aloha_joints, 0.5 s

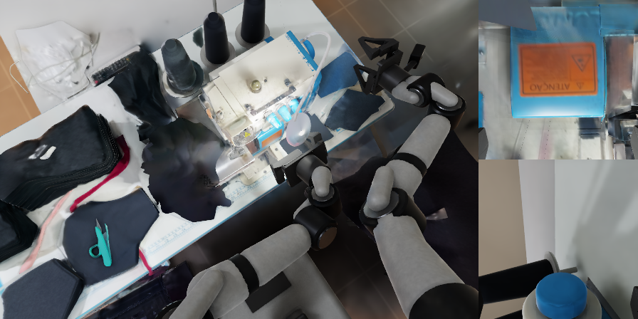R joints -30 8 83 -62 42 72 -6, 503 -537 127, 94 -1 -34, -34 1 -94, 86. L joints -52 -16 -96 -76 -86 18 -81, 420 -241 119, 79 -1 -61, 1 100 0, 87. Camera 320 -45 842, 18 -12 -98, -56 -83 0
[-0.901, -0.275, -1.671, -1.321, -1.501, 0.313, -1.414, 0.96, -0.515, 0.132, 1.456, -1.074, 0.734, 1.257, -0.099, 0.96]

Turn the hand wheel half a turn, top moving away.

[-0.901, -0.276, -1.671, -1.321, -1.501, 0.317, -1.415, 0.98, -0.514, 0.126, 1.448, -1.084, 0.736, 1.256, -0.092, 0.97]
